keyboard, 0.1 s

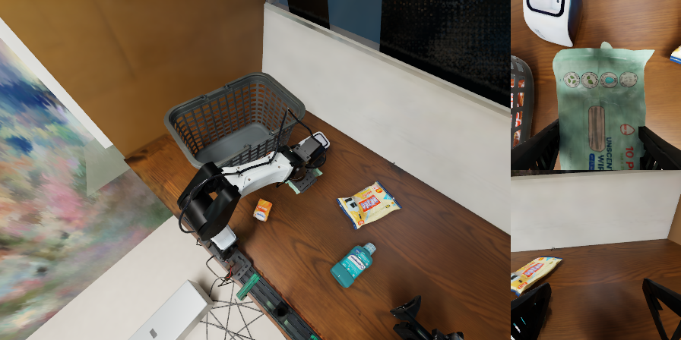R 438 638 -23, 74 8 67, 67 2 -74, 97. L 160 686 392, 29 90 34, 63 9 -77, 66. Camera 819, 0 85 52, 100 0 0

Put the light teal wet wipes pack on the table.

L> f13 x4
